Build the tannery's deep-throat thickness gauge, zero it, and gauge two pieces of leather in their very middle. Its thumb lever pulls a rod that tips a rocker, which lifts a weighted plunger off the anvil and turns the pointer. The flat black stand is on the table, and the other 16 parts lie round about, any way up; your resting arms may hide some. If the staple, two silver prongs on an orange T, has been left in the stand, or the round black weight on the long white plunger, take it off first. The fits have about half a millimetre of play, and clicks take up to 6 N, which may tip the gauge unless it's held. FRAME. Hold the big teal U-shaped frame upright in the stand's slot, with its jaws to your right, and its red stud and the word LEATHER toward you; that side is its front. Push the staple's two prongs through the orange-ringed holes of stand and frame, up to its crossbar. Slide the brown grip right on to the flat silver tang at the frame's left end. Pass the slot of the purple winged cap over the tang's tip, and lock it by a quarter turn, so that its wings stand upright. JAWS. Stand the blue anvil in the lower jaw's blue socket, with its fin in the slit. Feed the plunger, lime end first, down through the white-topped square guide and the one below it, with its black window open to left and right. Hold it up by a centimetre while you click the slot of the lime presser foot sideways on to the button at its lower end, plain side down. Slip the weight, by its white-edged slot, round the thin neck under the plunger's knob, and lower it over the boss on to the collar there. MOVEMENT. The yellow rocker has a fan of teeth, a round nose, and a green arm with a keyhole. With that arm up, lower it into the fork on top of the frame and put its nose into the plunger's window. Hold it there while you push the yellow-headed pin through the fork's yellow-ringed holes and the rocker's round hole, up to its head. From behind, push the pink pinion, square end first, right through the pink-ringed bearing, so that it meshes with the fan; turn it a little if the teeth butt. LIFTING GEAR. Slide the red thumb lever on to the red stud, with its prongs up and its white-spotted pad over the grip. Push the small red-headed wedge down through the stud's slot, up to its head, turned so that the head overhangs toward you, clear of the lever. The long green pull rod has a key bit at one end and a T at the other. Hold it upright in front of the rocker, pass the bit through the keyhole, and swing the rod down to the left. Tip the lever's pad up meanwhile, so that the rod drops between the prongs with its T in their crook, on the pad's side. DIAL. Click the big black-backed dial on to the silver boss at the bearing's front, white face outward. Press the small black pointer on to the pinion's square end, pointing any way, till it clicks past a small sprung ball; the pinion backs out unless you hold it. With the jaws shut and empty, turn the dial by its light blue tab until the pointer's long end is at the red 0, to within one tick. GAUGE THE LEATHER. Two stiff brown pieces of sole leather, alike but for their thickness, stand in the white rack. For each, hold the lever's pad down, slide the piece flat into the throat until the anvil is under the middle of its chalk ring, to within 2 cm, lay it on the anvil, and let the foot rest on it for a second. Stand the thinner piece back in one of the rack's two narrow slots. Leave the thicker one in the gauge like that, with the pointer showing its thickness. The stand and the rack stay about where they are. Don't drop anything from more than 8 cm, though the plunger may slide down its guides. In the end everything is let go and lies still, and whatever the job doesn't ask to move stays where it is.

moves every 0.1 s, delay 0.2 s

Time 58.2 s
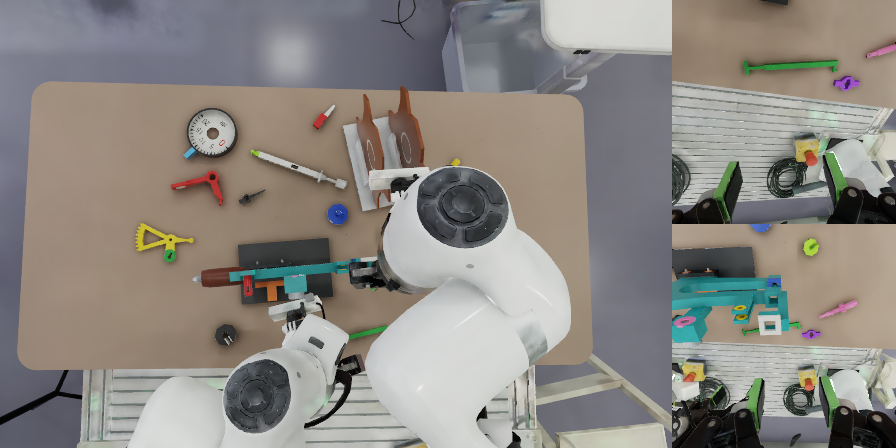C584 R530674243503598480600499510048e593619158 L512709202520597486594485530069e420618124

L519513489507508509500
L521510488505506507500
L516509490504504506500
L507508497503503505500
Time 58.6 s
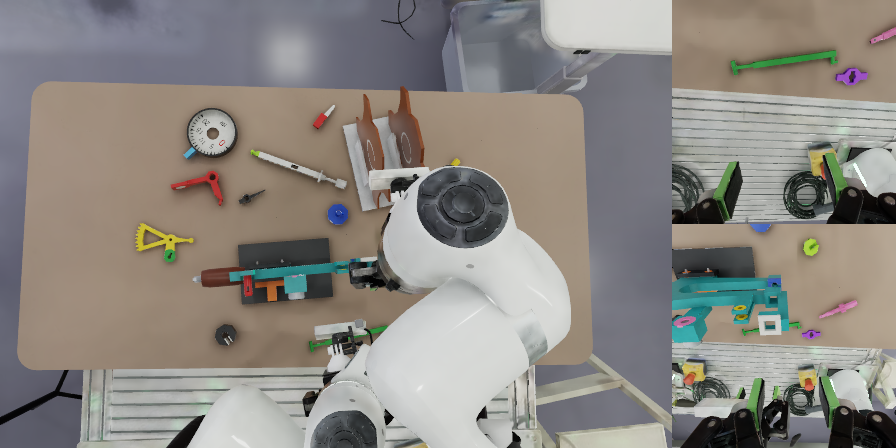C584 R530674243503598480600499510048e593619158 L522713195508599494598493520069e422618130

L516509489505506506500e520506494
L523513485504504505500
L528519480502501504500
L518511489
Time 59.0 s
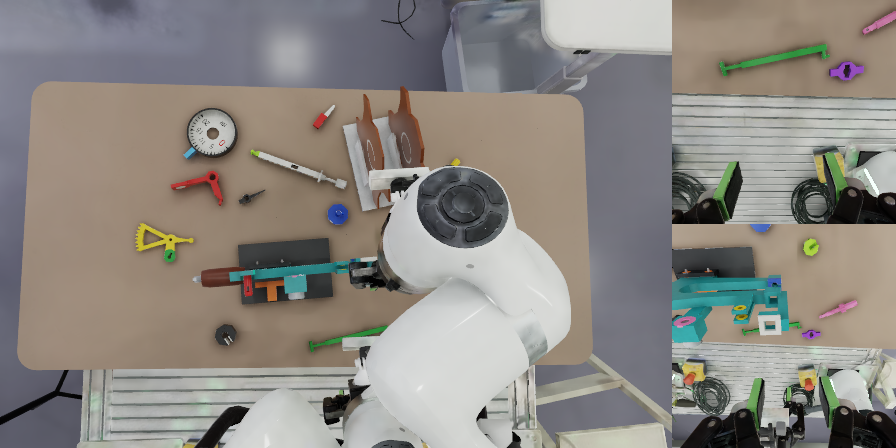C584 R530674243503598480600499510048e593619158 L528717192501600500599499513069e426619133

L515508494
L520513493
L528521488
L529524492
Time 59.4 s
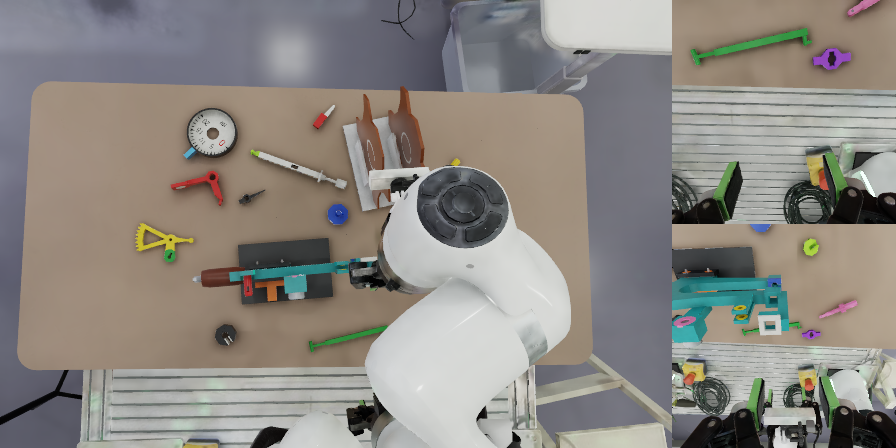C584 R530674243503598480600499510048e593619158 L535720188501600500599499513069e437624126

L527521499
L518516504
L515518510
L514520517
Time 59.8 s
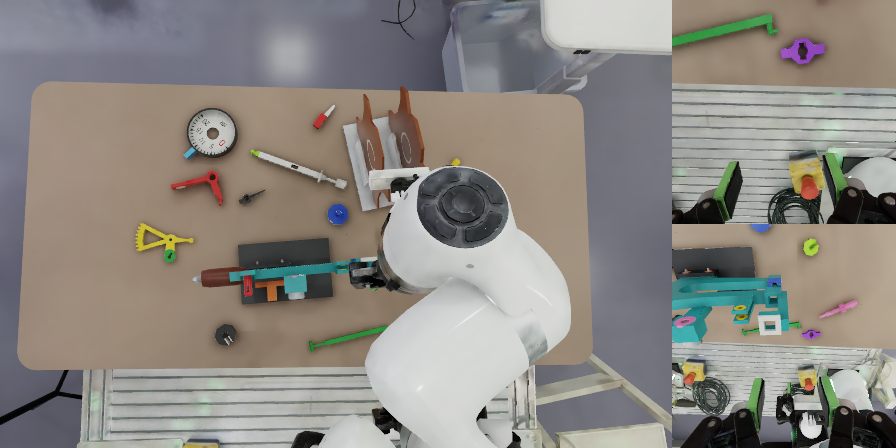C584 R530674243503598480600499510048e593619158 L548730186500600500599500513069e450633123

L509517516
L504515519
L501511519
L500514525
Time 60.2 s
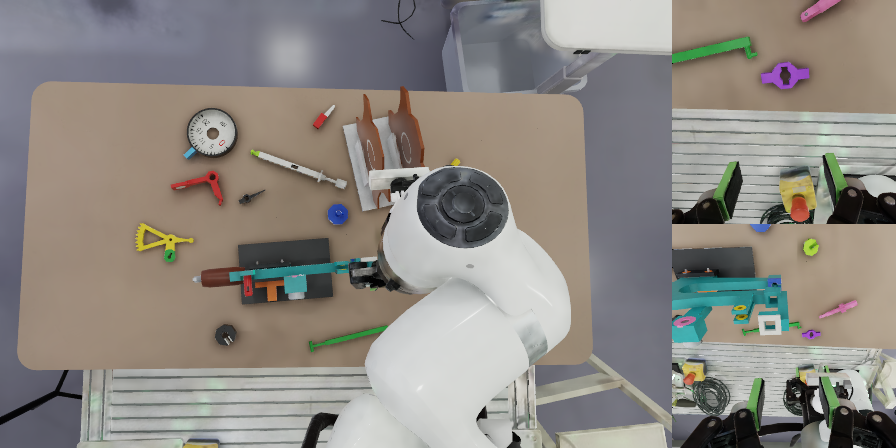C584 R530674243503598480600499510048e593619158 L551736192500600500599500513069e457639125

L501515521
L502509513
L500507511
L499507510
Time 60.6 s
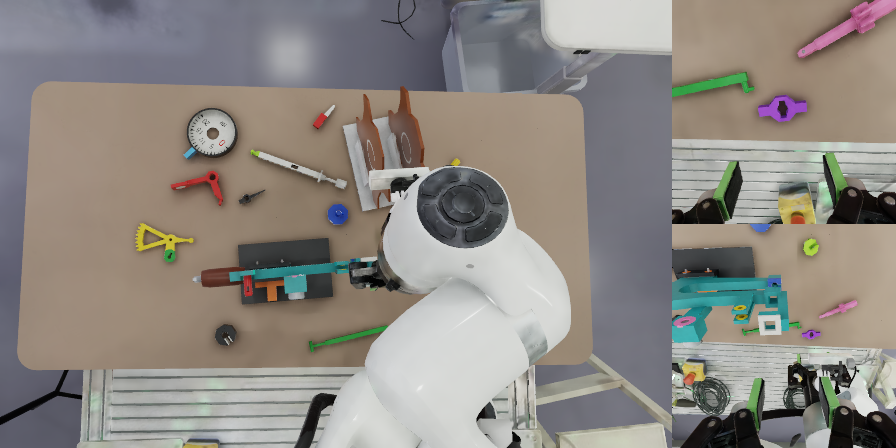C584 R530674243503598480600499510048e593619158 L552740201500600500599500513069e461643129

L499507508
L500505504
L500504504
L499504505
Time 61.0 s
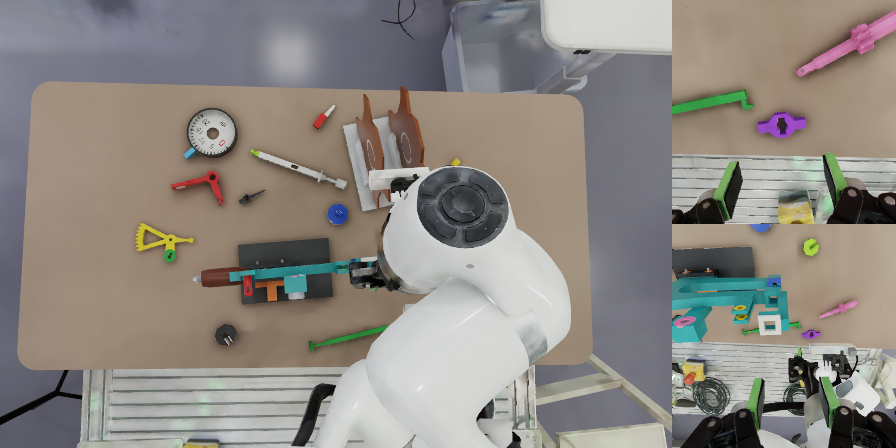C584 R530674243503598480600499510048e593619158 L552742205500600500599500513069e462645131

L499506506
L499506506
L500505504
L499503501
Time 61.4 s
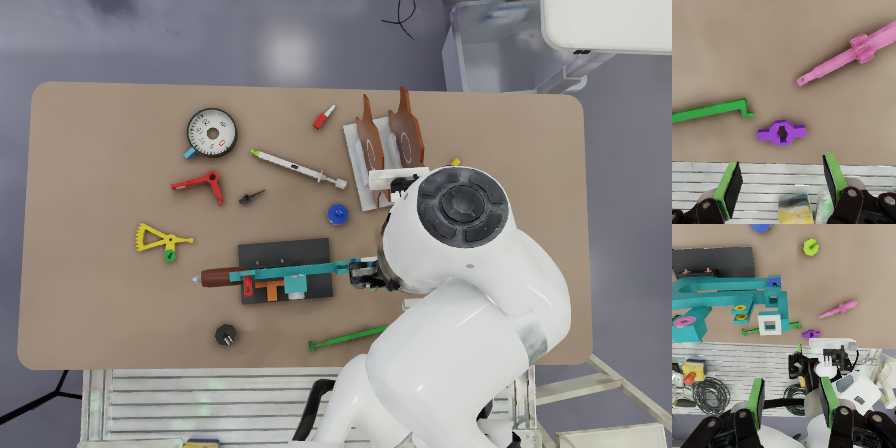C584 R530674243503598480600499510048e593619158 L552743207500600500599500513069e463645132

L499502499
L499502499
L499502499
L499503499
L499502500
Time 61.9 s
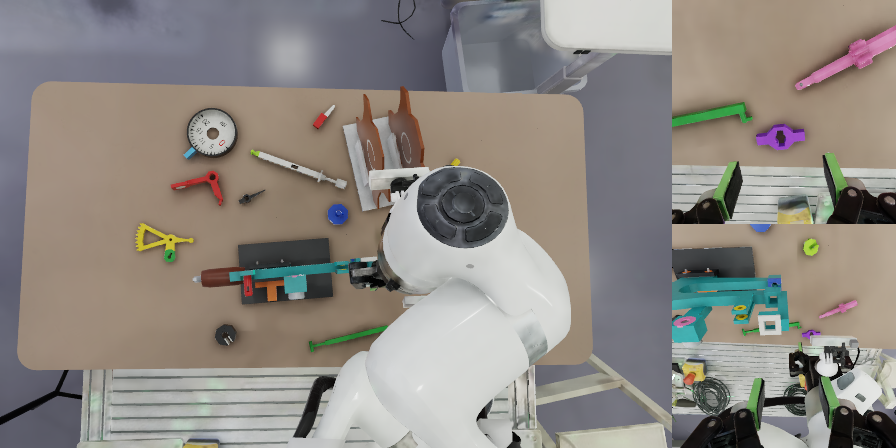C584 R530674243503598480600499510048e593619158 L552743208500600500599500513069e464646133

hold
hold
hold
hold
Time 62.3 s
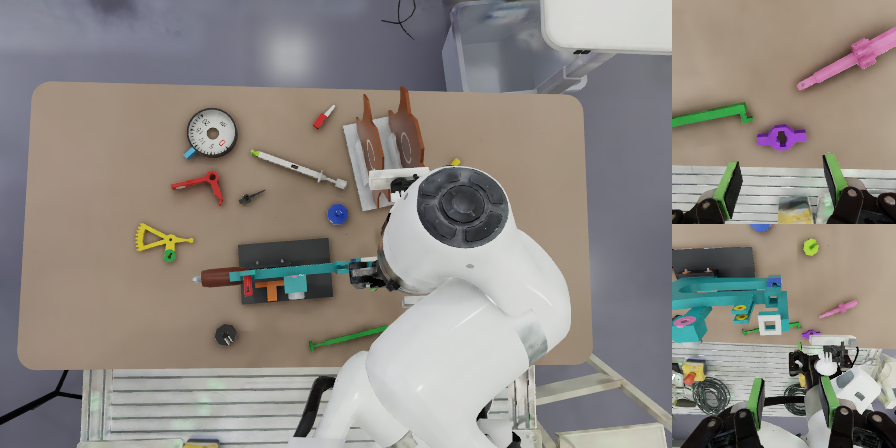C584 R530674243503598480600499510048e593619158 L552744208500600500599500513069e464646132

L500510500
L500517500
L500517500
L501512500
L501508500
L501509501501499500500
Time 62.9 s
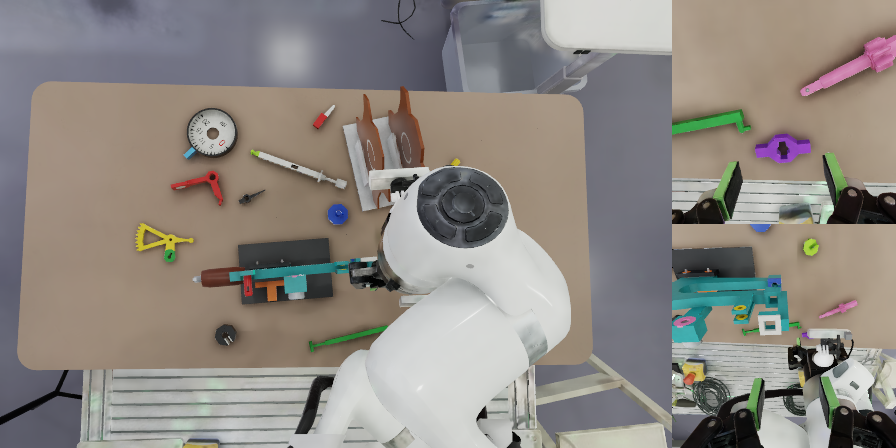C584 R530674243503598480600499510048e593619158 L551750207500600500599500513069e466648132

L501510501
L501505500
L500505500
L500506500
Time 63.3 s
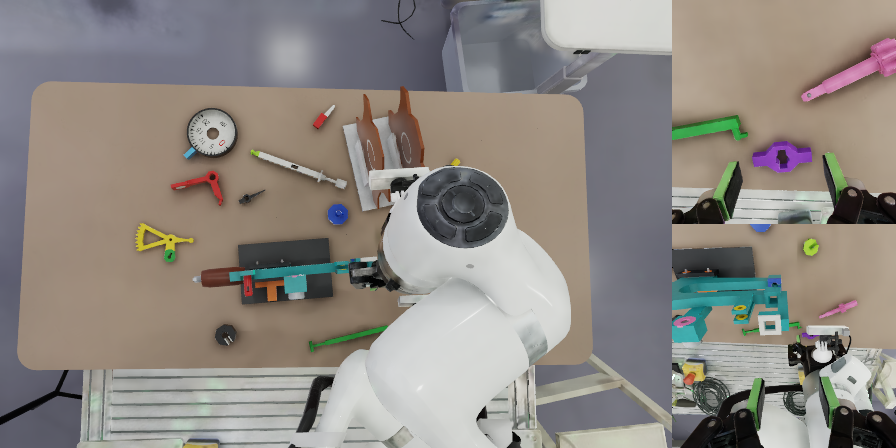C584 R530674243503598480600499510048e593619158 L551753207499600500599500514069e466650132

L500508500
L501506500
L501503501
hold
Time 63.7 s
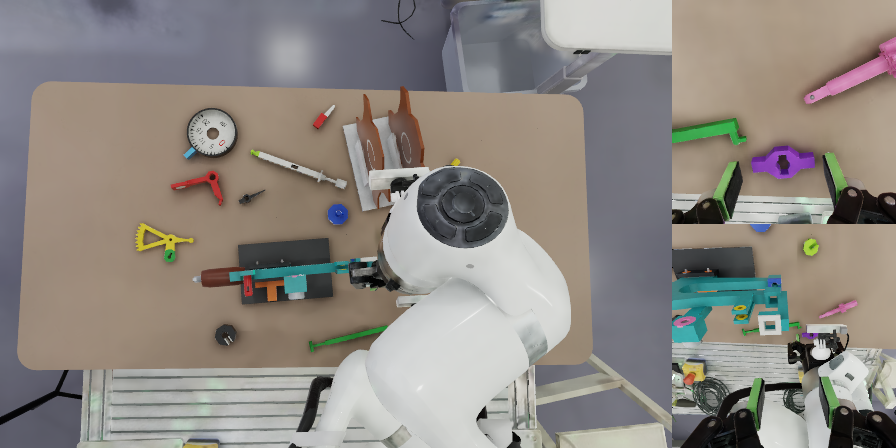C584 R530674243503598480600499510048e593619158 L551755207499600500599501514069e467650132

L501500501500500500460
L501500500500500500460
L501500500500500500460
L500501500500500500460
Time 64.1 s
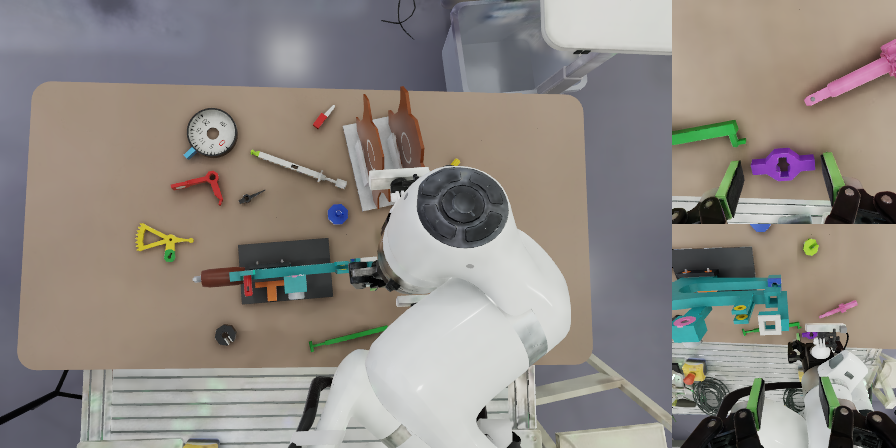C584 R530674243503598480600499510048e593619158 L551755207500600500599500514057e467650132

L500501500500500500460
L500501500500500500460
L500501500500500500460
hold
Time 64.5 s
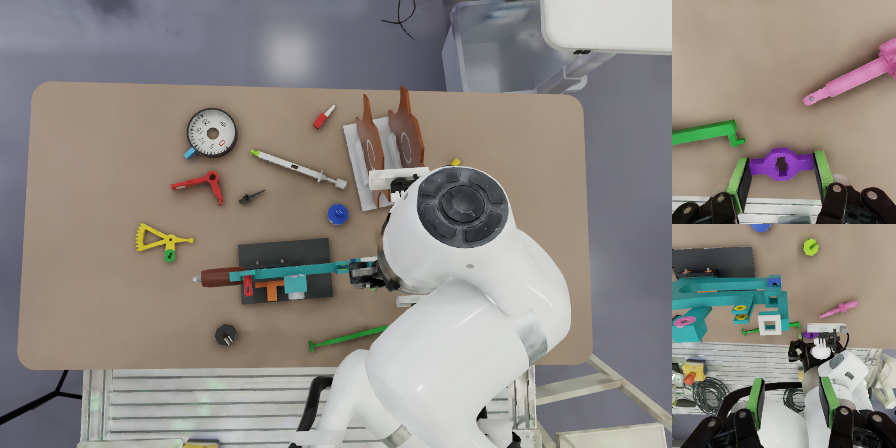C584 R530674243503598480600499510048e593619158 L551755207500600500599500514053e466650132

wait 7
L500492500
L500484500
L500471491497497497490
L499464482495494494490
L498461470492492491490
L497462463491491489490
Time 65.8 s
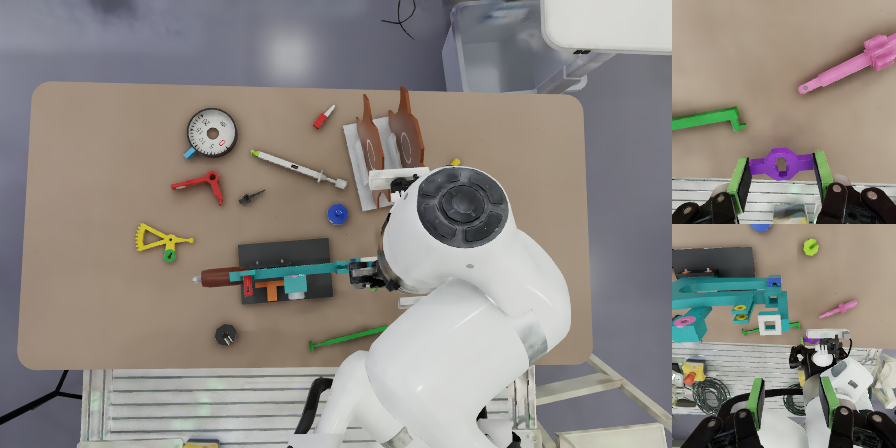C584 R530674243503598480600499510048e593619158 L552748206503600498599498517053e464646132

L495465464492491489490
L492468469493492490490
L483471477493492491490
L475472482493492491490
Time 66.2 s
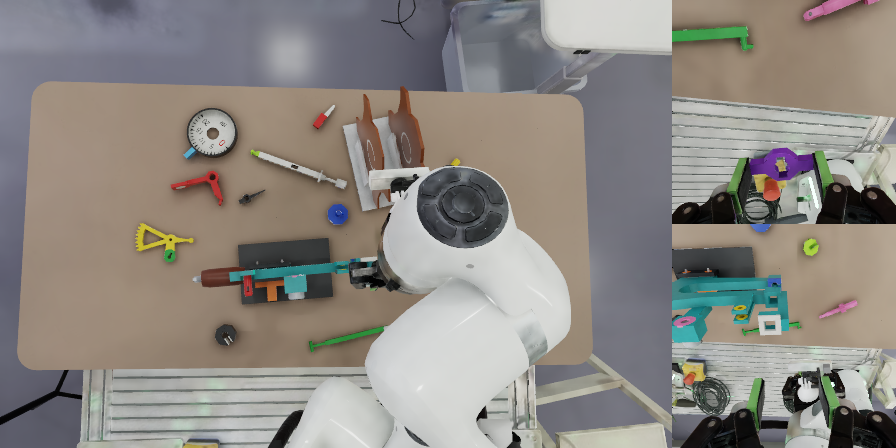C584 R530674243503598480600499510048e593619158 L552731190520597486594485532053e447631130

L465479490493493492490
L464484495493493492490
L469489499495494494490
L469490500495495494490
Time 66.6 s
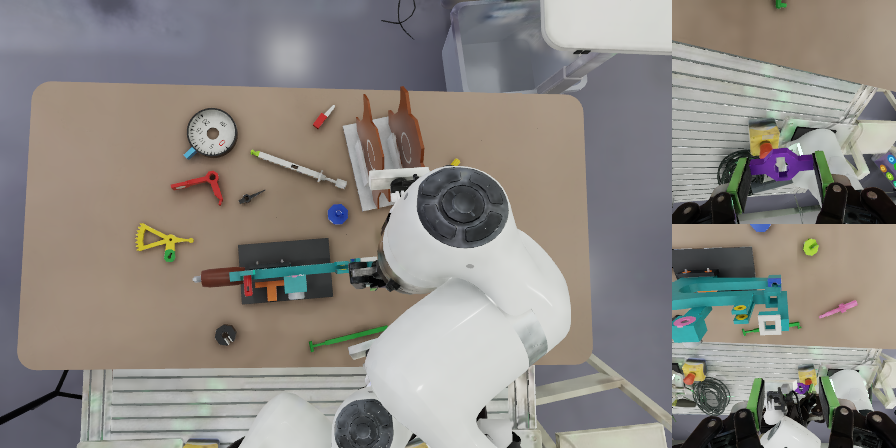C584 R530674243503598480600499510048e593619158 L540722186534592480587477544053e425620138

L468491502494494493490
L464493504493494492490
L476497502496496495490
L479498501497496496490
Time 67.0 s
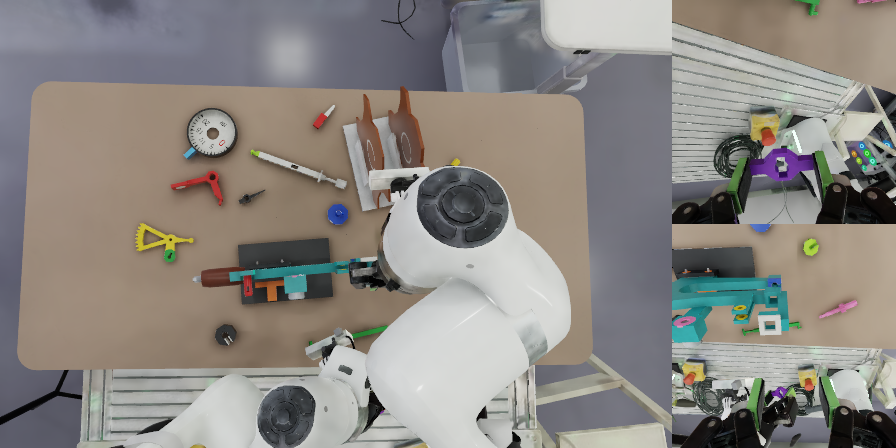C584 R530674243503598480600499510048e593619158 L527717188546585476580472554053e401618153

L476497502496494495490
L462496506493494492490
L472498505495497494490
L478499502496497495490
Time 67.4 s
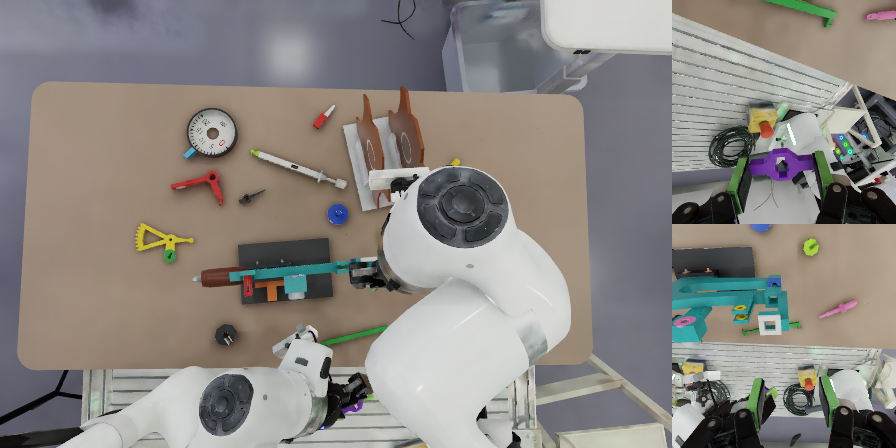C584 R530674243503598480600499510048e593619158 L519716189553581475574470561053e387620158

L479498503496494495490
L465497506493493492490
L473498503495497494490e460519501
L478499502496497496490e467518500
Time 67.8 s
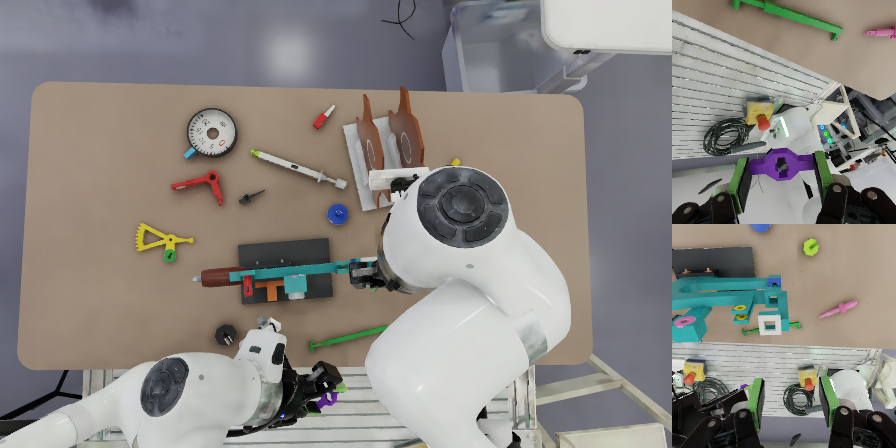C584 R530674243503598480600499510048e593619158 L506714193564573475564468570053e369626160

L478497504495495495490
L465496507493494492490
L473499502495497494490
L478499501496497495490
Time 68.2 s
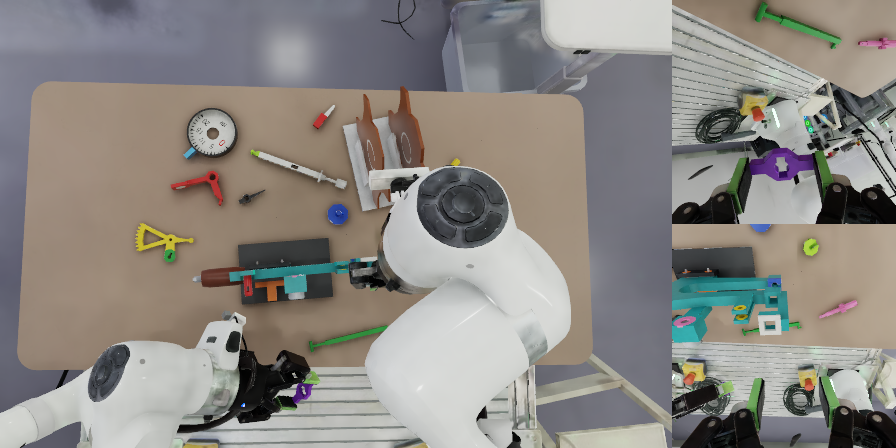C584 R530674243503598480600499510048e593619158 L495712197572565475556468577053e354634157

L479498503495495495490
L466496506493494492490
L473499501495497494490
L478498501496497495490
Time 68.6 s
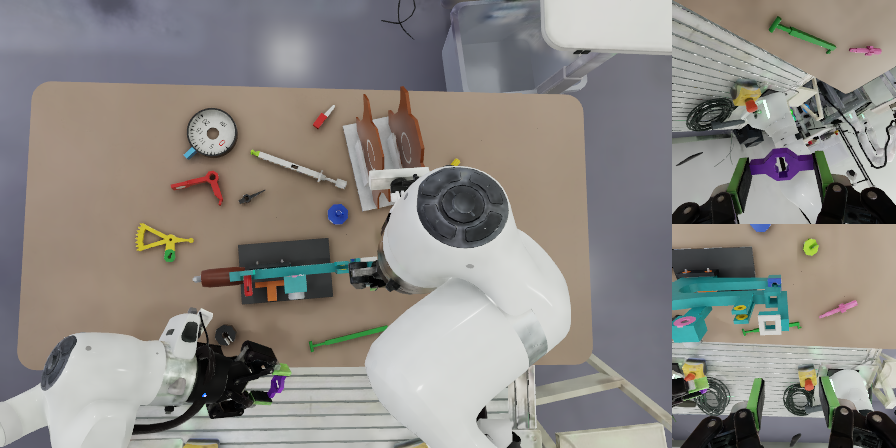C584 R530674243503598480600499510048e593619158 L484710199579557477547469583053e342642150

L479498504495496494490
L467496507493494491490
L475498501495497494490
L480499501496497495490
